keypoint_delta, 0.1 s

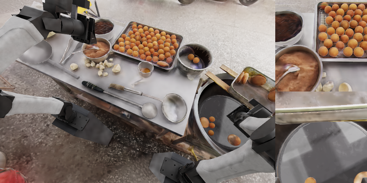R 554 719 192, 55 69 46, 64 1 -77, 33. L -219 422 481, 29 67 68, 92 1 -40, 42. Camera 946, 0 89 45, 100 0 0

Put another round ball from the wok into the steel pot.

R473426508459498521471499548 L500500500496500502504500498
